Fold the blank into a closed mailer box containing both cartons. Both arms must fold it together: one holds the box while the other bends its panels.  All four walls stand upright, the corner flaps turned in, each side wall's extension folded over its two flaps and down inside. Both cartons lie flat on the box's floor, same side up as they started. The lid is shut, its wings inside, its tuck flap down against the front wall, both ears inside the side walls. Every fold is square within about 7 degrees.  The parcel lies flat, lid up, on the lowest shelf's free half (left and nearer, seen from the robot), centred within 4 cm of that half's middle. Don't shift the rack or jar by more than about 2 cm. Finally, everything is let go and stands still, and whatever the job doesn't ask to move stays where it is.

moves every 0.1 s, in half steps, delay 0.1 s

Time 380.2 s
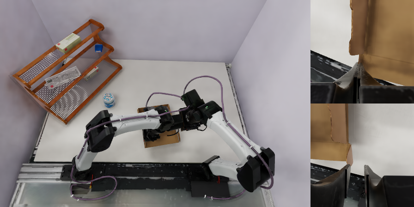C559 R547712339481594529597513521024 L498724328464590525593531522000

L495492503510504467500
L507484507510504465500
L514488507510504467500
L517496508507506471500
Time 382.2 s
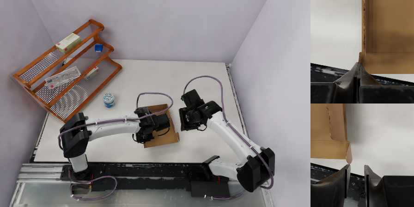C559 R547712339481594529597513521024 L497723328489594532598504521000

L500500500501500502514
L500500500501500502511
L500500500501500502510
hold
hold
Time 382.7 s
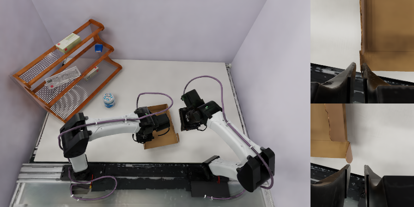C559 R547712339481594529597513521024 L497723328489594532598504521012

hold
L501500502500500500510
L501500502502500499510
L501500502502500499508
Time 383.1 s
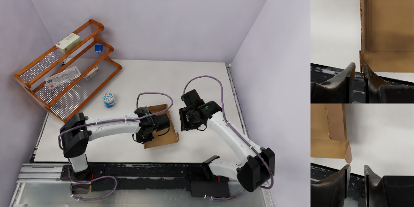C559 R547712338481594529597513521024 L497723328489594532598504521017

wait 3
L499480498
L501460497
L502440496
L502428496
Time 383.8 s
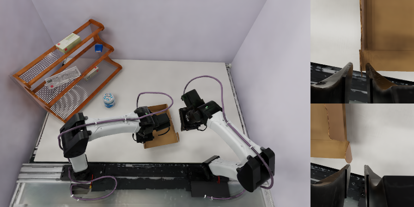C559 R547712339481594529597513521024 L498721328490594533598503521021

L497448495
L490468492
L487486492
L489490495
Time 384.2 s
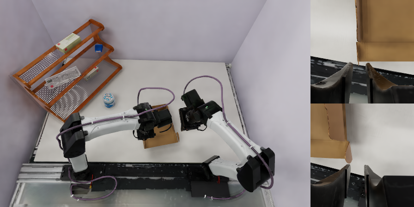C559 R547712339481594529597513521024 L499714328491594533598503520021

L495490496
L498490497
L499490498
L500490500
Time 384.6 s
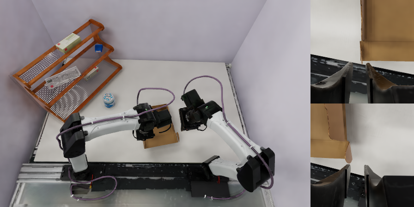C559 R547712339481594529597513521024 L498714328489594532598504520021

L501492502
L501494502
hold
hold
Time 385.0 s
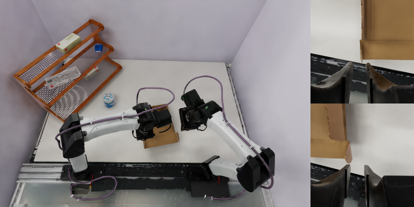C559 R547712339481594529597513521024 L498713328489594533598504521021

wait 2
R488504493503500493500
R476508485507498488500
R465512480508498483500
R467514479510502479500
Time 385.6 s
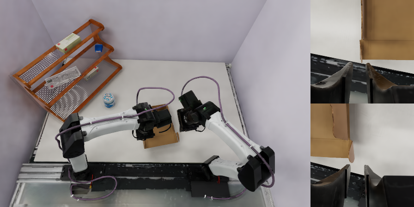C559 R544712337483594529597510524024 L498713328489594533598503521021

R484512491508508483500 L498514501
R498506501508510487500 L498526501498500501500
R508518512507512493500 L497540499497498502500
R507530514507508496500 L493548500
